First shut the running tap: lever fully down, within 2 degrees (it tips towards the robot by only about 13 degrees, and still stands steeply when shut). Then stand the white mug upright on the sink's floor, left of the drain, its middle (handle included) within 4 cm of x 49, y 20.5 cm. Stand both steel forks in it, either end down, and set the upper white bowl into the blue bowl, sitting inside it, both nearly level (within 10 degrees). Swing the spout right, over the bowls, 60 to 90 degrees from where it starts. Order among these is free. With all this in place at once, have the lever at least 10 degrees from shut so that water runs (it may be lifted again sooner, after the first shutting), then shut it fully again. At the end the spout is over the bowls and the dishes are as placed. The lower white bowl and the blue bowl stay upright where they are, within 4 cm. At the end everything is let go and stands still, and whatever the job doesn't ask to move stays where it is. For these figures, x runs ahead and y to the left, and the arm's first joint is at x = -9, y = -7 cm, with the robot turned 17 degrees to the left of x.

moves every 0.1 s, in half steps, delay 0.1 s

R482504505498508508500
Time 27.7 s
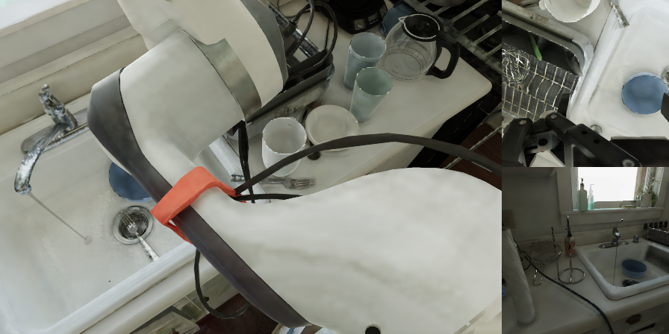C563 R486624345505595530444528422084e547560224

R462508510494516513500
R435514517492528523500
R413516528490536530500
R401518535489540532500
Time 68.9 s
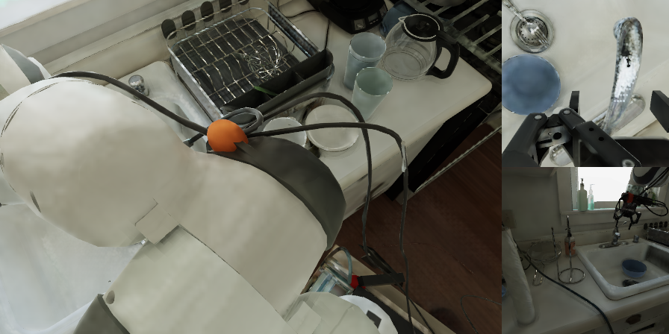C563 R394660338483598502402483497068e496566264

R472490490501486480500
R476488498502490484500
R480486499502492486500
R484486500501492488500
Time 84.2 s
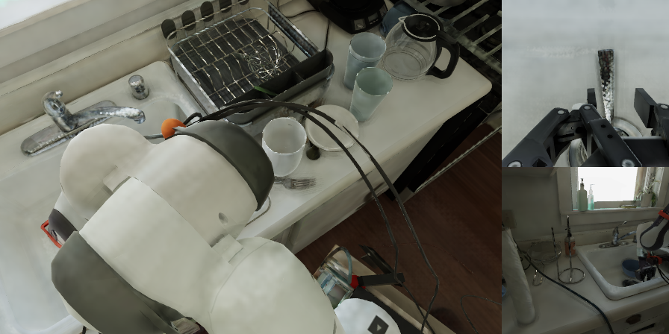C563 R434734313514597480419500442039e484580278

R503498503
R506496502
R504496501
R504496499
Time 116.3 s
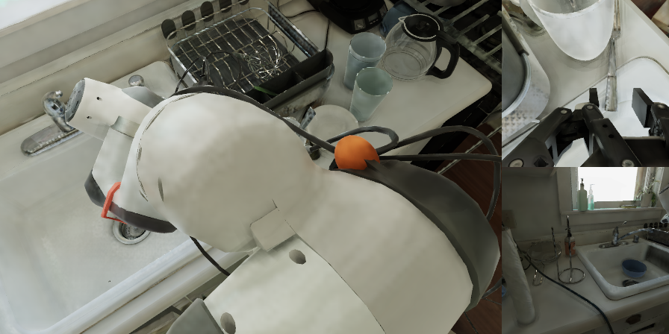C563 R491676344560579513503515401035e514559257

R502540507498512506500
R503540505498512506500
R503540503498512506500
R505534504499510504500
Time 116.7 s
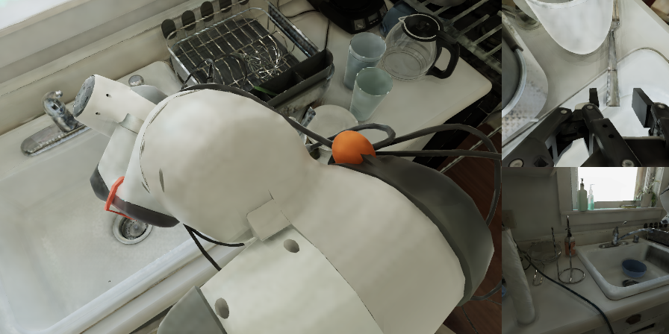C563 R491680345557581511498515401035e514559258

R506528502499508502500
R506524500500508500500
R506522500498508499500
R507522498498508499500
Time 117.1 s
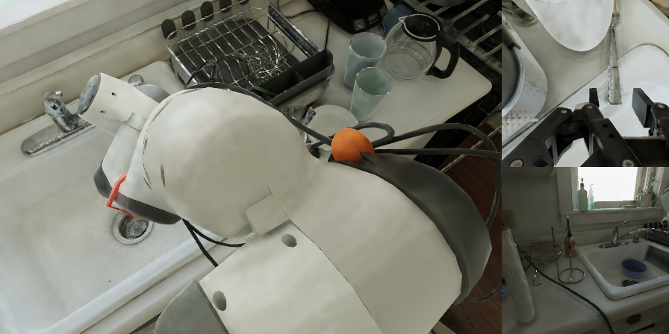C563 R491681345556582510497515401035e513560259

R506520500498506499500
R504518501
R502514501
R498506499
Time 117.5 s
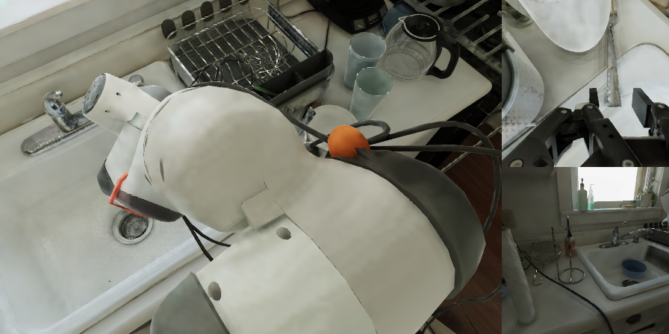C563 R492683345556582508495514401035e513560260

R496500501
R496496501
R495494503
R497494503
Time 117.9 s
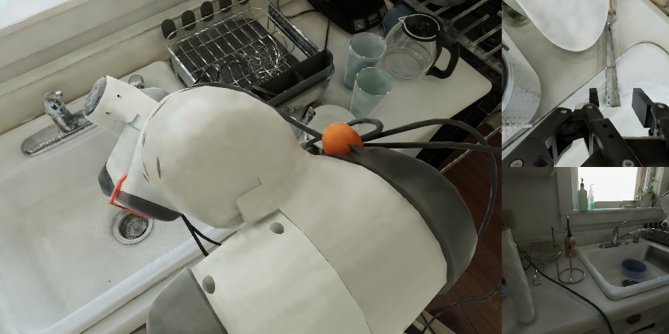C563 R492684345556582508494514401035e512560261

R499494504
R499496502
hold
hold
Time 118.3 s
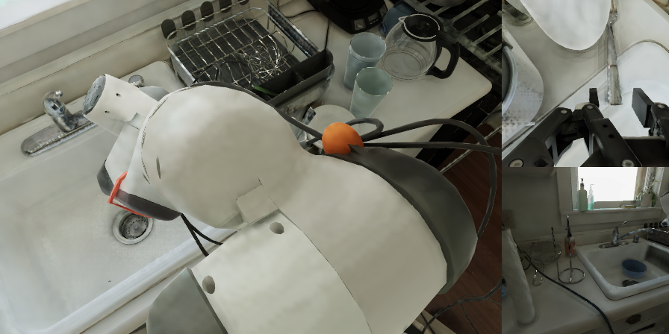C563 R491684345556582508494514401035e512560261

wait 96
R507524496501500504500
R514544494502498509500
R514548494502498509500
R514556494501496511500
R513554497503496511500
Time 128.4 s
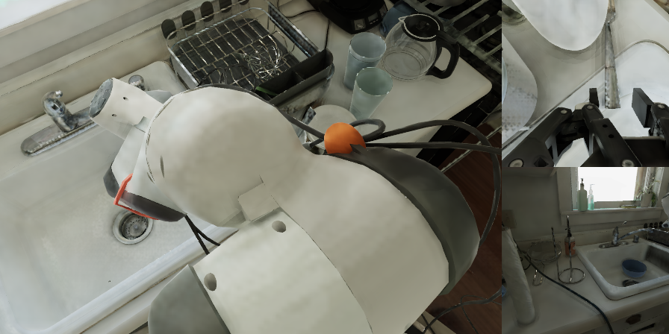C563 R493687344555583508494513401035e512560261

R510550501504496509500
R512546503504498507500
R511542507503498505500
R510540509503498503500
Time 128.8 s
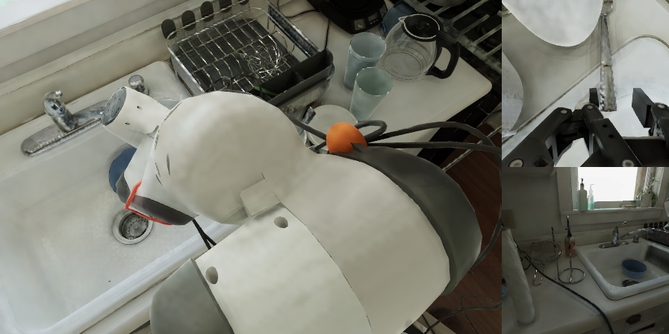C563 R494692343552585507494512401035e512560261

R508532510505498504500
R508532510505498504500
R508532510505498504500
R510534509506498502500
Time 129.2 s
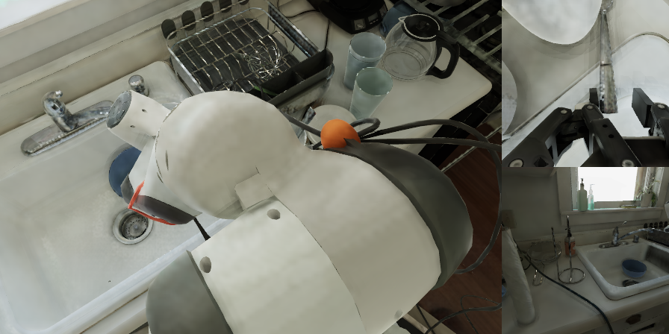C563 R495694343551585507494512401035e512561263

R510534509506496502500
R509528511506496502500
R508524510506496502500
R506518510506498502500
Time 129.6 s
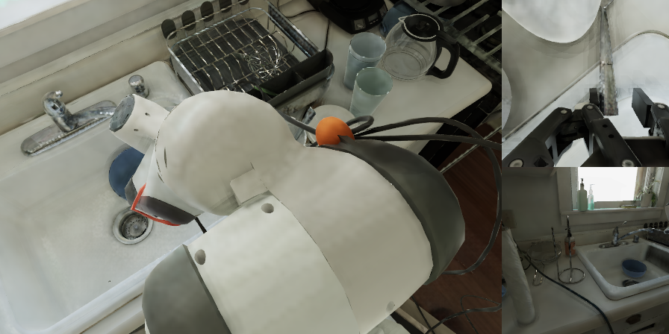C563 R495697343552585507494512401035e511561264

R506516510506498502500
R506516510506498502464
R506516510506498502464
R504514507503498503467
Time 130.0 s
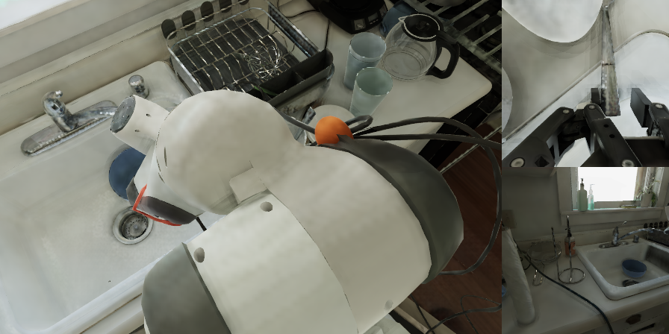C563 R495697344551585508494513401028e511562264

R503510503501498502477
R500508500501498502482
R499508498500498500482
R499508498500500500482
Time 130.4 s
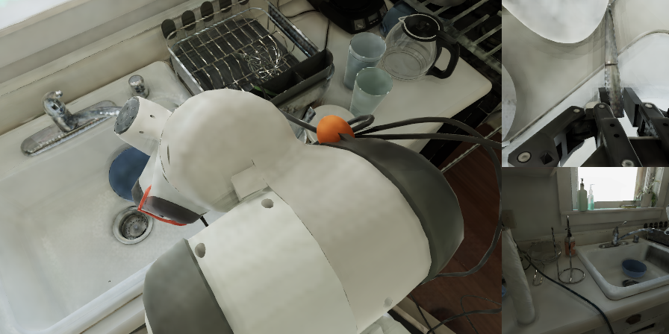C563 R496698345551586509495514401018e511562264

R499508496
R499508496
R499508496
R499508496
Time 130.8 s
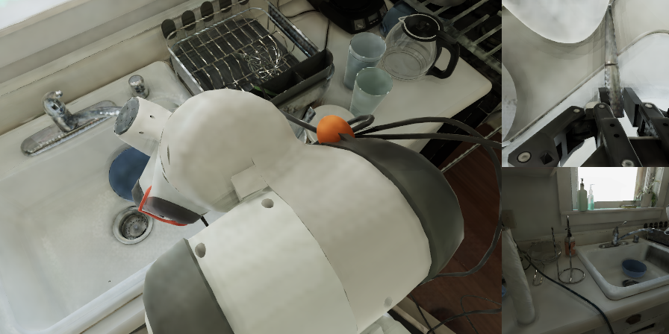C563 R496698345551585510495514401018e511562264

R499508496
R499508496
R499508496
R499508496
R499508496
R499508496
R499508496
R499508496
R499508496
R499508496
R499508496
R499508496
R499508496
R499508496
R499508496
R499508496
R499508496
R499508496
R499508496
R499508496
R499508496
R499508496
R499506496
R499506496
R499506496
R499506496
R499506496
R499506496
R499506496
R499506496
R499506496
R499506496
R499506496
R499506496
R499506496
R499506496
R499506496
R499506496
R506496479
R515486461
R514462450
R511440443
R496404453
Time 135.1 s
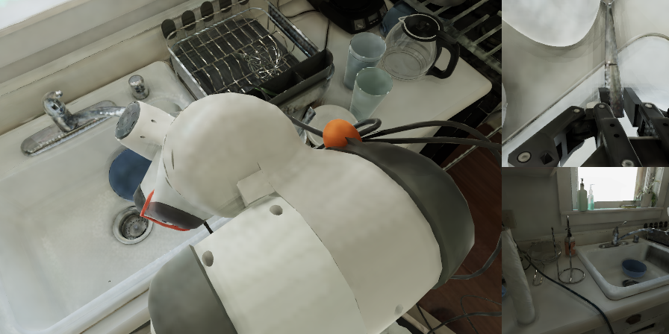C563 R497698342551586510495514401018e513561262

R482370466
R471346476502504509490
R465338478502506515490
R467338483503510528490
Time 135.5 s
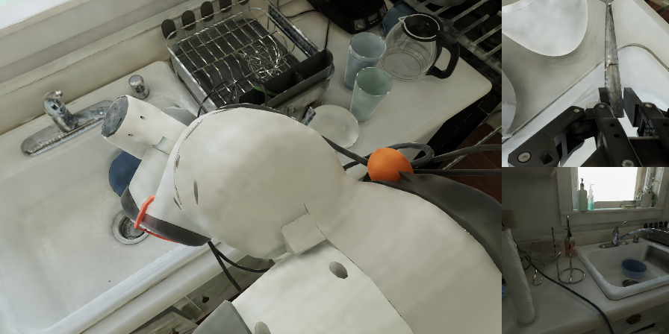C563 R495685339549586512494517402018e520558253

R473344484505514536490
R479354486505516543490
R485362486506516547490
R489368487505516549490
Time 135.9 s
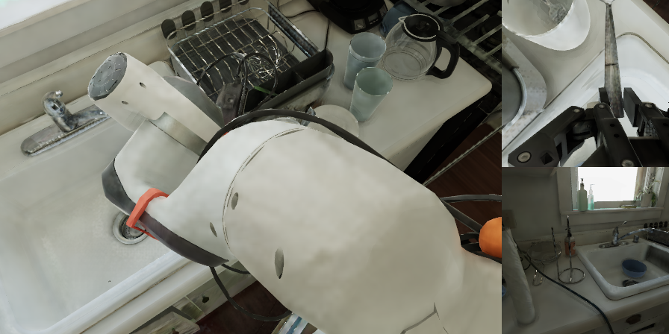C563 R490666339535593514483521404018e532556241

R490372485505516549490
R488374484505514551490
R485376486507514552490
R489380495509514552490
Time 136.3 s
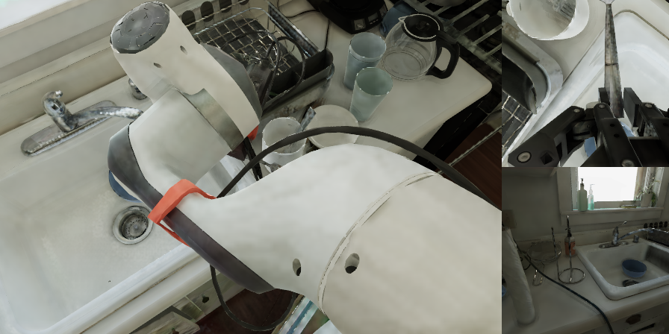C563 R488649339515597518468522408018e543558230

R491382504509512552490
R500388516510514555490
R507394527510514555490
R518400540510512555490
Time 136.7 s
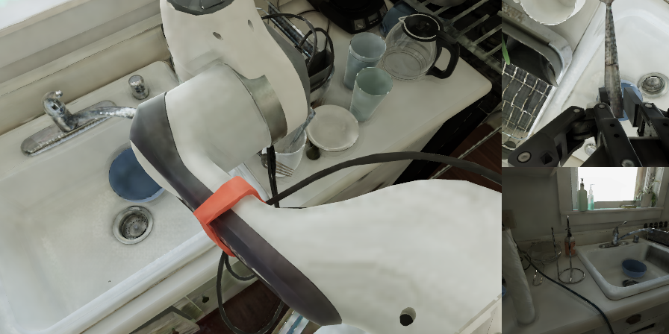C563 R488634342493597525454519413018e552562222

R526404551510512553490
R534410563510510553490
R540412573510510553490
R542424574510508548490
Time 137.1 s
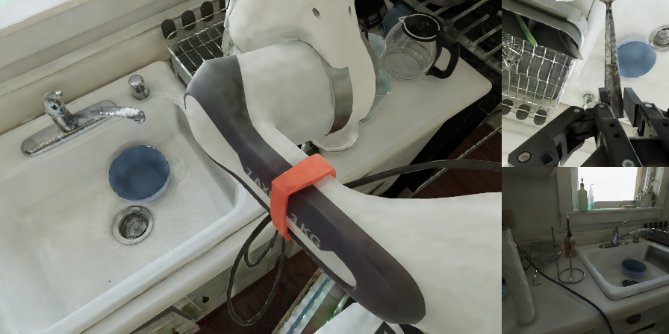C563 R493623351473590534441512420018e559565219

R535438568509506542490
R524448556507502535490
R509458542505498528490
R502476530502494521490
